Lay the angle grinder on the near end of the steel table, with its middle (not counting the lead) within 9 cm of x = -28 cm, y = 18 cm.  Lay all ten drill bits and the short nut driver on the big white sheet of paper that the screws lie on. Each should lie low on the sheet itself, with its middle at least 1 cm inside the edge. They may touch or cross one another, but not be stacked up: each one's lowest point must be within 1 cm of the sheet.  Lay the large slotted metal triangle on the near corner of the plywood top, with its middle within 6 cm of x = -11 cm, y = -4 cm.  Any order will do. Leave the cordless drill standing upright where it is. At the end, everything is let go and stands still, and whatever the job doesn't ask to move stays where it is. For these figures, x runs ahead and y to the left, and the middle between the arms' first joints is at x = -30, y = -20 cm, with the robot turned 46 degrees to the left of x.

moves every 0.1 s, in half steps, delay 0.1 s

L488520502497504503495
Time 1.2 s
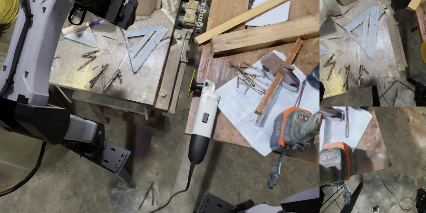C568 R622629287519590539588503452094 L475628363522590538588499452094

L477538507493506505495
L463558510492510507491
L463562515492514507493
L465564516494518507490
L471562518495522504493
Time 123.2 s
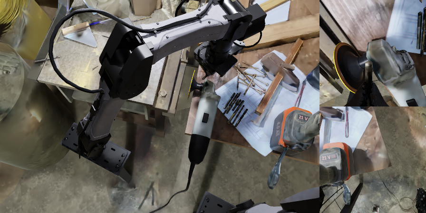C568 R622629287519590539588503452094 L539672345498600500570501428006

L566526461498482501495
L561534463499482498495
L562540467501484497495
L560546472502484495495
L563546480503486492495
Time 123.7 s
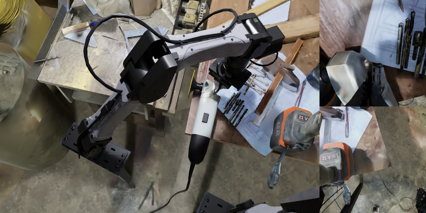C568 R622629287519590539588503452094 L549682339494600498577504436006

L554538485503488490495
L551550487501494491495
L539554489
L526538490
L522524491502502495495
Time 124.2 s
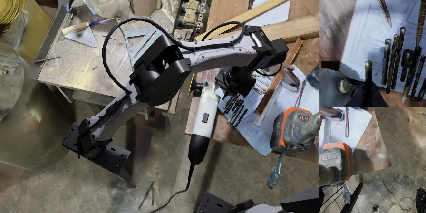C568 R622629287519590539588503452094 L554690338496600498581503441006

L520520490502504495495
L520520490502504495495
L515522488
L515522490
L515522490
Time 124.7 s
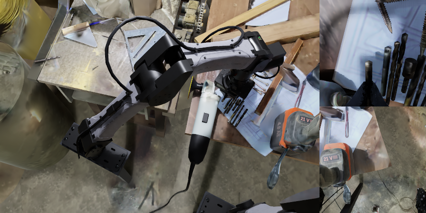C568 R622629287519590539588503452094 L555694338497600499581502442006

L515516490
L515510490
L515506490
L513504489
L513504489
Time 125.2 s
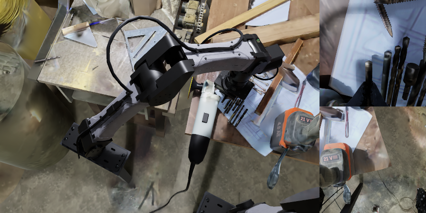C568 R622629287519590539588503452094 L555696338498600499581501442006

L513504489
L511504489
L507502495
L504498500
L503496503
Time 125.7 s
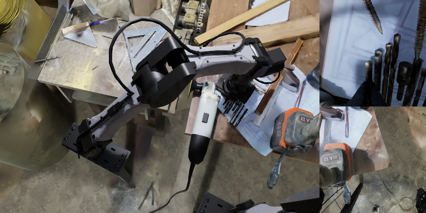C568 R622629287519590539588503452094 L557697336498600499580501440006

L501496502
L501496502
L501496502
L501496502
L501496502
L501496502
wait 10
L501498502500500500514
L503498501500500500506
hold
hold
hold
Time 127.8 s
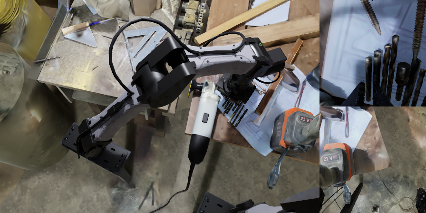C568 R622629287519590539588503452094 L557697336498600499580501440012

hold
hold
L496474500
L495446498
L492408495499500503508
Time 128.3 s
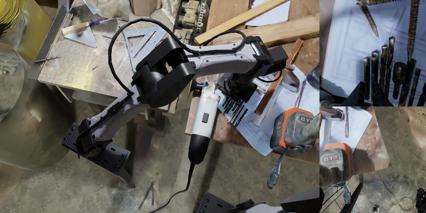C568 R622629287519590539588503452094 L558695337500600500580500440012

L484384491498500505508
L458398474497492508518
L436422456495484510514
L411462438494474513524
L412472429497470508517
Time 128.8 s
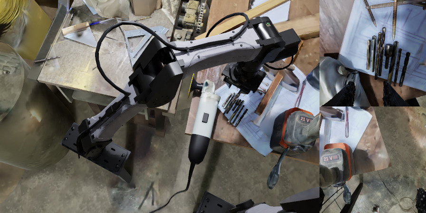C568 R622629287519590539588503452094 L556678336500600500583500444036

L423478429499466503526
L446482439502464493518
L472488462503470490509
L477494468503474490518
L481494469503476490518
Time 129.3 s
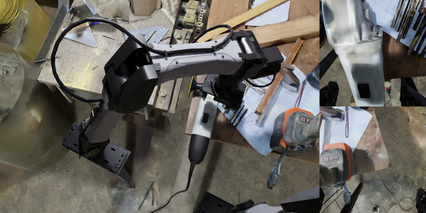C568 R622629287519590539588503452094 L542676324494600498592504461069

L474496465503478492509
L479490468503482490500
L489488478503486490500
L491490482502488493512
L489494483502490493512
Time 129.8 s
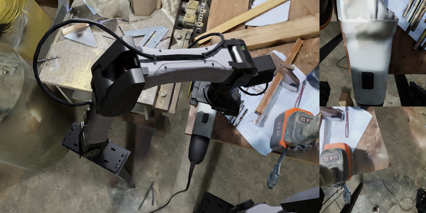C568 R622629287519590539588503452094 L538677319496600499596503472085

L483496479500492496506
L482492477502492493500
L485490478502492493500
L485492478502494493500
L491492482500496494500
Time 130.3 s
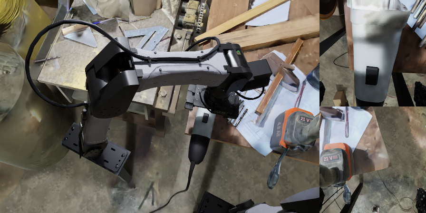C568 R622629287519590539588503452094 L535677317496600499598503478093

L493492488
L496492491
L496492491
L495492491
L495492491
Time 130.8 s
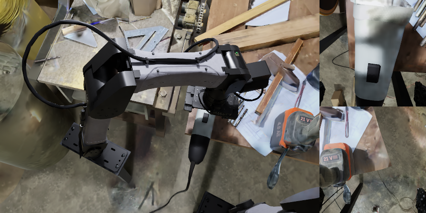C568 R622629287519590539588503452094 L535677316497600499598503480093

L496494491
L500496494
hold
hold
hold
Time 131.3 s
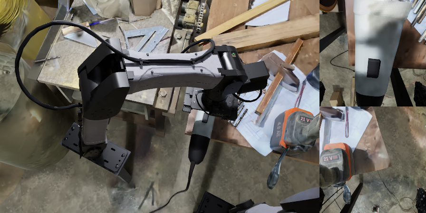C568 R622629287519590539588503452094 L534676315499600499598501479093

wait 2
L508524505501508502500
L516546509501516502500
L514546509501516502500
L510558509501512504500
L507564506500508504500
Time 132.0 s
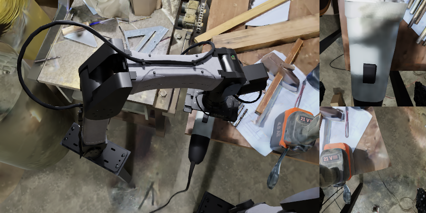C568 R622629287519590539588503452094 L536679316501600499597499476093

L505566507500506504500
L505560507500506504500
L507552508500504504500
L505546509
L505546507
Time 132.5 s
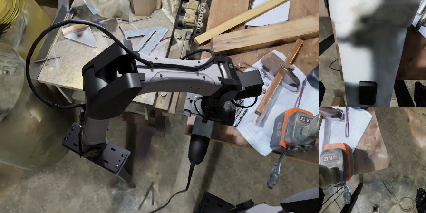C568 R622629287519590539588503452094 L536686316501600499597499475093

L500544506500504504500
L498544507500504506500
L498542507500504506500
L500538506500504506500
L498534507500504506500
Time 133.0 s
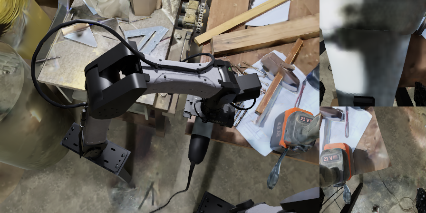C568 R622629287519590539588503452094 L536690316502600499597498475093

L496530506500504506500
L496528506498504507500
L496526506499504509500
L496524506498504507500
L496524506498504507500
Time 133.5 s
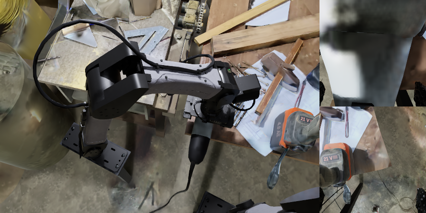C568 R622629287519590539588503452094 L536691316502600499597498474093

L498518505500502506500
L500510504
L500502504
L502498506
L503496503
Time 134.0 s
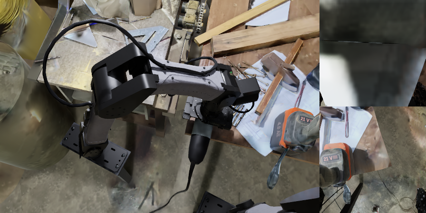C568 R622629287519590539588503452094 L536694315498600499596501472093

L503496503
L501496504
L501496504
L501496504
L501496504
L501496504
L501498504
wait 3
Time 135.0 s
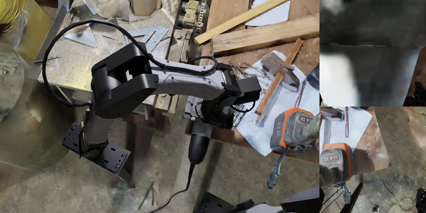C568 R622629287519590539588503452094 L536694316499600499596501472093

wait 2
L497500499500500500460
L497500499500500500460
L497500499500500500460
L499500498499500498460
L501500497499500498460
